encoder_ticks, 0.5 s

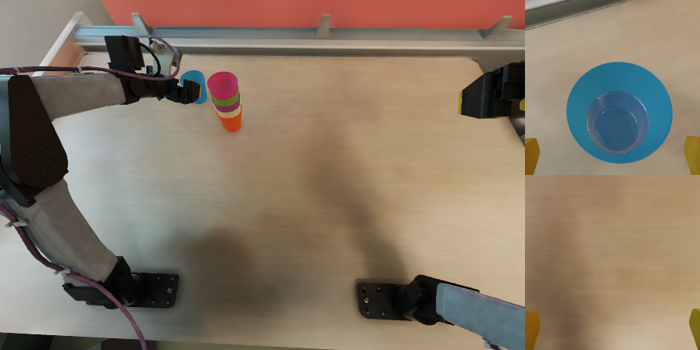R joints -12 81 97 -78 -8 -13, 307 -353 301, 50 3 -86, 5 -100 0, 93. L joints 2 122 83 -2 21 16, 564 276 91, 73 -32 -60, -40 -92 1, 93. Camera 55 5 559, 41 3 -91, 4 -100 -1
1909,2967,3156,1166,1961,1897,93,2076,3435,2996,2026,2286,2228,93

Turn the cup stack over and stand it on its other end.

1942,3038,3180,1338,1872,1803,93,2111,3303,2892,2007,2363,2272,93
